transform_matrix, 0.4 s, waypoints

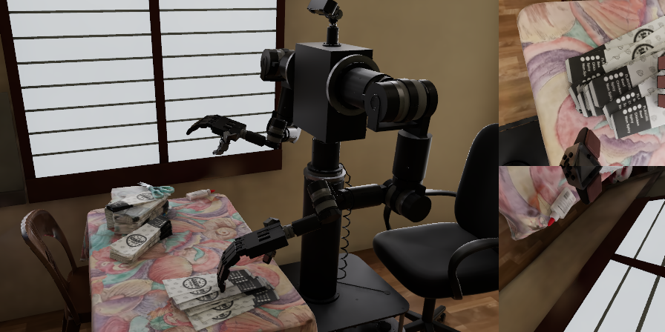R 353 -473 239, 93 1 -38, 1 -100 0, 117, tips -37 84 167, 68 210 227, 65 238 202, 65 257 170. L 428 348 68, 16 -81 -56, -72 -48 50, 117, tips -34 -91 164, 54 -218 212, 50 -244 186, 46 -261 153. Camera 947 1677 957, -32 -88 -34, -94 34 0
right matrix: 0.377 0.006 0.926 0.353 -0.002 -1.000 0.007 -0.473 0.926 -0.004 -0.377 0.239; gripper: 0.117; thumb: -0.037 0.084 0.167; index: 0.068 0.210 0.227; middle: 0.065 0.238 0.202; ring: 0.065 0.257 0.170
left matrix: 0.674 -0.721 0.159 0.428 -0.326 -0.483 -0.813 0.348 0.663 0.496 -0.561 0.068; gripper: 0.117; thumb: -0.034 -0.091 0.164; index: 0.054 -0.218 0.212; middle: 0.050 -0.244 0.186; ring: 0.046 -0.261 0.153

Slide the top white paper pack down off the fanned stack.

right thumb: -0.037 0.085 0.167
left matrix: 0.673 -0.722 0.161 0.436 -0.324 -0.484 -0.813 0.325 0.665 0.495 -0.559 0.068; middle: 0.049 -0.244 0.186
